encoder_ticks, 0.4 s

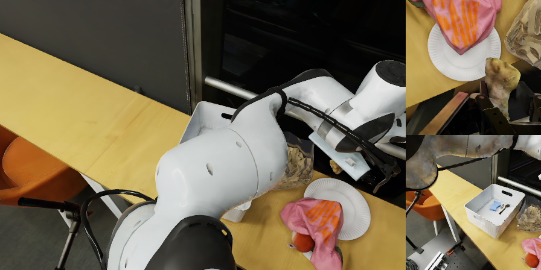R joints 31 51 -66 -81 45 114 -4, 717 -203 284, 13 -12 -99, 55 84 -3, 41. Camera 231 -3 918, 53 24 -81, 41 -91 -1
2395,2623,1297,1122,2560,3340,2006,41

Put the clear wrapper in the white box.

2447,2596,1293,1123,2542,3286,2016,0
